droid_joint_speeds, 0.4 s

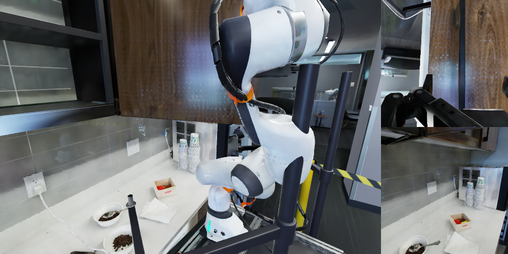R joints -28 -75 24 -67 -29 43 18, -139 122 790, 43 -77 -47, 87 49 0, 84. Camera -380 715 771, 60 -76 -25, -79 -62 0

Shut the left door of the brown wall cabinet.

[0.09, -0.01, -0.04, -0.14, 0.03, 0.07, 0.05, 0.40]
